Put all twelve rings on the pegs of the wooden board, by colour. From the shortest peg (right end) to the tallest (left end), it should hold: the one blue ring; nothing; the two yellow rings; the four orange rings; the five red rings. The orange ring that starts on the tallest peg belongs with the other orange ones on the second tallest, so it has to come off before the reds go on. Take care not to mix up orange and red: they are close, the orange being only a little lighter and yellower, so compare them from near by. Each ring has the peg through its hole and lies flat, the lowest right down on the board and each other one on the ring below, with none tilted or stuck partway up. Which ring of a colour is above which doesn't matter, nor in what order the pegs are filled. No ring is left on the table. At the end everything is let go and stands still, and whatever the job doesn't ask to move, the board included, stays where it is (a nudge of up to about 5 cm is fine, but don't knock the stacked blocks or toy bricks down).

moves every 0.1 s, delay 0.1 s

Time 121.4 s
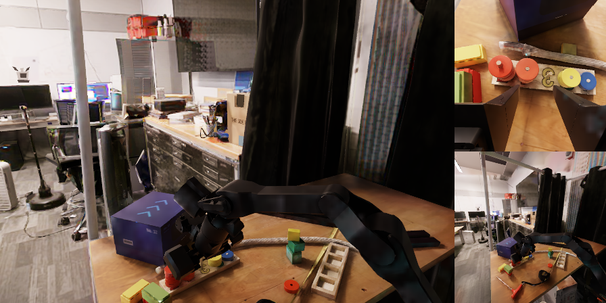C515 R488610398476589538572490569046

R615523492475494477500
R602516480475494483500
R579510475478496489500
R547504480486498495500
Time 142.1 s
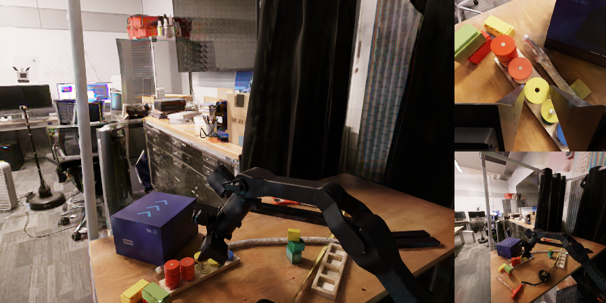C515 R477610405442581502504500600033

R500504500
R500505500
R500503500
R500503500
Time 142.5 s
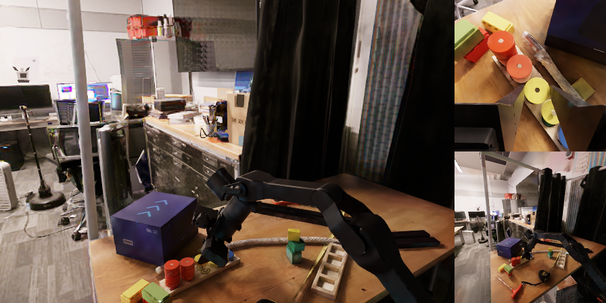C515 R477611405442581502504500600033

R500504500
R500505500
R500504501
R500504500
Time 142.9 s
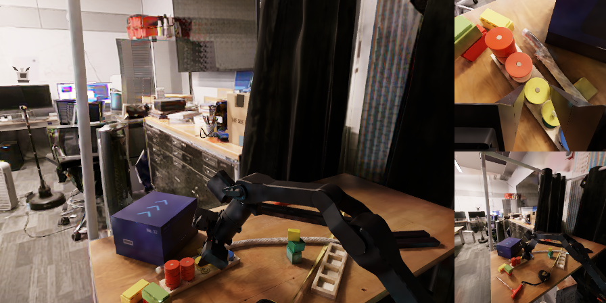C515 R477613406442581502504500600033

R500504500
R500505501
R500504501
R501505500
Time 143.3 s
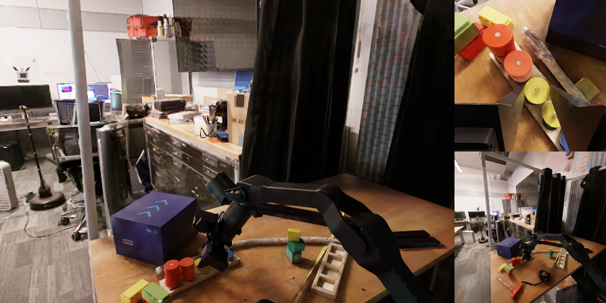C515 R477614406442581503504499600033

R500505500
R500504500
R500504500
R500505500
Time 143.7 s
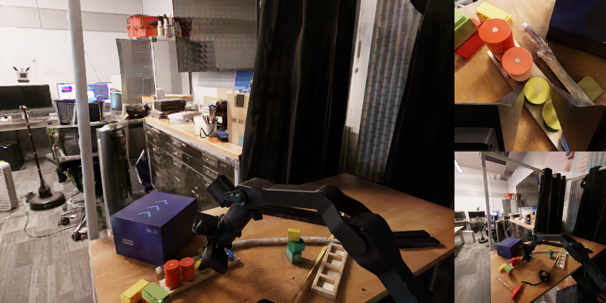C515 R477616405442581502504500600033

hold
hold
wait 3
R500499500500500500514
R500500499500500500514
